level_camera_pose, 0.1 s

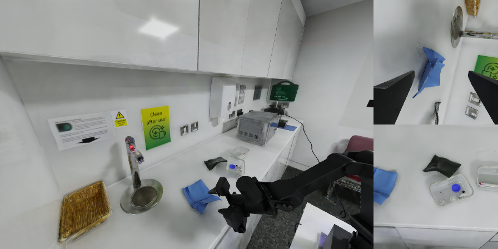R 121 468 380, -69 54 49, -47 -84 27, 86. Camera 570, 0 31 95, 100 0 0
R530617345431554549453416527086

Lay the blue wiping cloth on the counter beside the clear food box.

done
